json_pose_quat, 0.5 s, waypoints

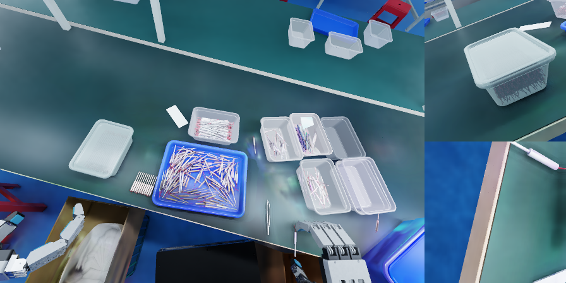R 228 -275 23, 16 4 -99, -78 61 -10, 75, tips -101 -53 143, -122 -145 145, -94 -160 142, -67 -177 139. L 391 472 107, 94 -1 -35, -1 -100 1, 107, tips -104 45 145, -136 173 142, -106 187 141, -75 199 139. Camera 348 62 631, 41 -12 -90, -9 -99 10
{"right": {"position": [0.228, -0.275, 0.023], "rotation": [0.079, -0.440, 0.894, -0.018], "gripper": 0.075, "thumb": [-0.101, -0.053, 0.143], "index": [-0.122, -0.145, 0.145], "middle": [-0.094, -0.160, 0.142], "ring": [-0.067, -0.177, 0.139]}, "left": {"position": [0.391, 0.472, 0.107], "rotation": [0.007, 0.822, -0.002, 0.569], "gripper": 0.107, "thumb": [-0.104, 0.045, 0.145], "index": [-0.136, 0.173, 0.142], "middle": [-0.106, 0.187, 0.141], "ring": [-0.075, 0.199, 0.139]}}

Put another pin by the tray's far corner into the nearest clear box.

{"right": {"position": [0.228, -0.276, 0.008], "rotation": [0.079, -0.441, 0.894, -0.018], "gripper": 0.078}, "left": {"position": [0.391, 0.472, 0.106], "gripper": 0.109, "thumb": [-0.103, 0.046, 0.145]}}
